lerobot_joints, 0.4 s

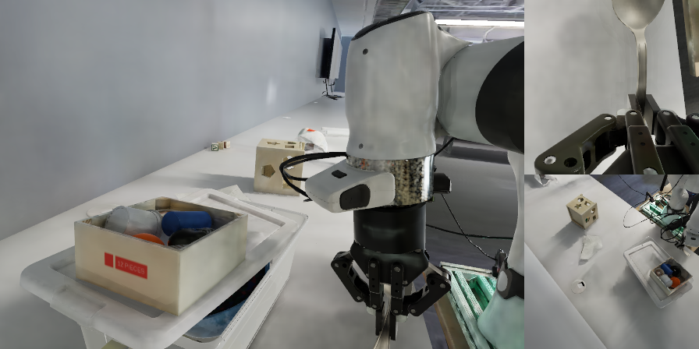R joints 11 -16 28 -153 16 130 -49, 276 243 59, -16 -2 -99, -96 24 16, 11. Camera 354 611 341, 24 -93 -29, -96 -27 7
{"j1.pos": 11.0, "j2.pos": -16.4, "j3.pos": 28.3, "j4.pos": -152.8, "j5.pos": 16.1, "j6.pos": 129.8, "j7.pos": -48.8, "grip.pos": 13}

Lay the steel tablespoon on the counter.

{"j1.pos": 11.3, "j2.pos": -12.6, "j3.pos": 28.9, "j4.pos": -153.8, "j5.pos": 15.6, "j6.pos": 134.6, "j7.pos": -51.2, "grip.pos": 0}
